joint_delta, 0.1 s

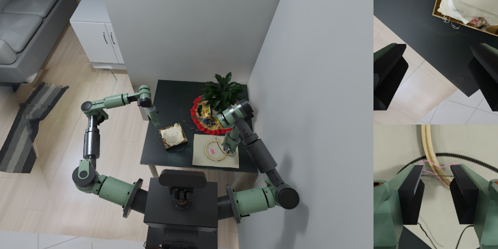R joints 25 107 74 92 -118 -37 8, 396 -273 40, -2 1 -100, 64 77 -1, 23. L joints 1 61 -20 -92 -92 98 -30, 487 237 202, 1 0 -100, -73 -68 0, 53. Camera -193 -21 1360, 51 3 -86, 7 -100 1

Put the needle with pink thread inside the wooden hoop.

R505523519473468503594497 L500500500500500500500501
